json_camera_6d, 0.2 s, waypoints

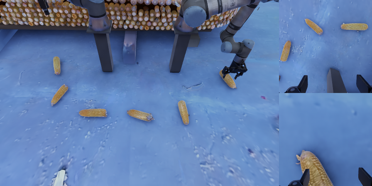R 726 -118 1297, -3 70 71, -99 -12 8, 87. L -528 -469 920, -1 61 79, -35 -74 57, 88. Camera 1047, 1 -61 -79
{"right": {"position": [0.726, -0.118, 1.297], "rotation": [-0.141, 0.699, -0.701, -0.990, -0.119, 0.080], "gripper": 0.087}, "left": {"position": [-0.528, -0.469, 0.920], "rotation": [-0.935, 0.275, -0.224, -0.355, -0.741, 0.571], "gripper": 0.088}}

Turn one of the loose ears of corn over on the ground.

{"right": {"position": [0.756, -0.188, 1.344], "rotation": [0.235, 0.773, -0.589, -0.972, 0.179, -0.152], "gripper": 0.088}, "left": {"position": [-0.528, -0.469, 0.920], "rotation": [-0.935, 0.275, -0.224, -0.355, -0.740, 0.571], "gripper": 0.088}}
